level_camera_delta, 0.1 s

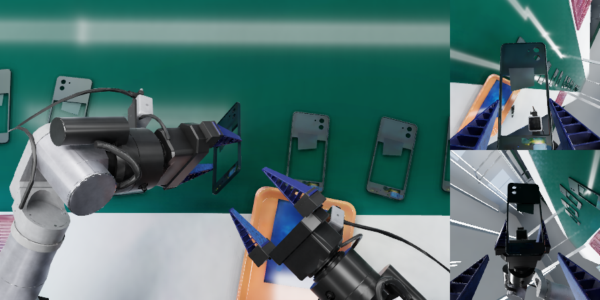R 41 883 205, -66 2 75, -46 78 -43, 103. L -4 900 276, 67 67 31, 55 -73 39, 74. Camera 1107, 0 95 30, 100 0 0

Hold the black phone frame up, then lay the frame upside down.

R497498501499500503500 L500493498498498497460
